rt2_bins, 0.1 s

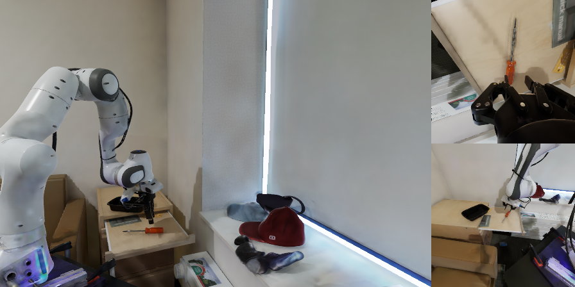R 553 11 41, 23 1 -97, 80 57 19, 50. Camera -376 -806 558, 88 45 -12, 46 -89 1

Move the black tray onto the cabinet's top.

0 133 148 133 134 128 122 114
